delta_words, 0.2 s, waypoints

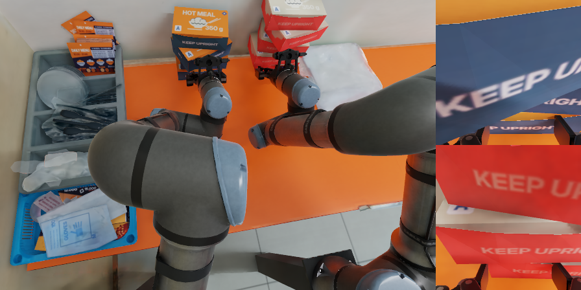R 262 722 638, -14 58 80, 99 0 17, 69. L 7 721 592, -14 58 81, 99 0 16, 70. Camera 770, 8 92 38, 100 -9 0

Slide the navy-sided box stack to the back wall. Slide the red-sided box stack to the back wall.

R away 2 tipaway 0 open 1 L away 2 open 1
